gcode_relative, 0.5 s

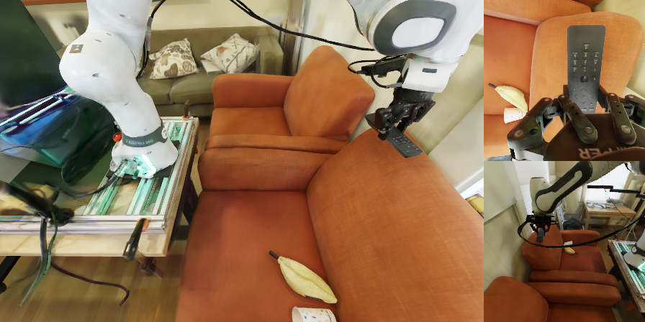R 714 -42 449, 10 0 -99, 97 21 10, 46. Camera 314 -474 816, -3 68 -74, 100 1 -3

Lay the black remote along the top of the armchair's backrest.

G91 G1 X44.0 Y-34.2 Z-5.7 A-0.2 B-1.4 C-7.9 S5.4
